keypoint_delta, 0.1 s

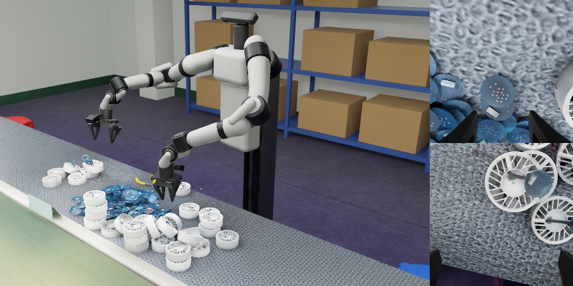R -490 667 1876, -11 97 -23, -91 -1 42, 89. L -177 774 1519, 1 100 -1, 92 -1 -39, 39. Base. Camera 824, 0 34 94, 100 0 0

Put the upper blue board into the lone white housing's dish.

R500500500500500500500500500 L501518503504499498496499502 B500500500
